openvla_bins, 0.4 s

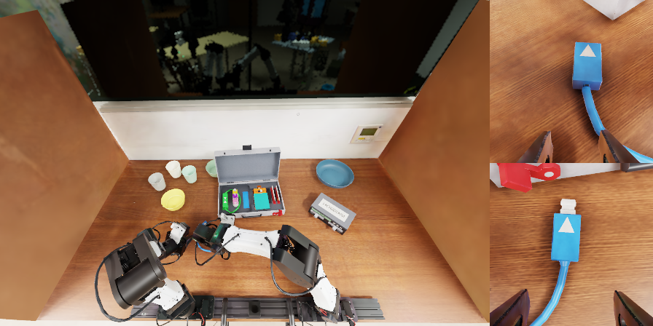R -69 317 818, 8 21 97, 100 4 -9, 52. L -251 330 858, 51 -10 86, 81 41 -43, 31. Camera 878, -2 -68 -74

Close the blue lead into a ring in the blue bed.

129 130 126 128 128 126 141 127 129 128 126 128 125 83
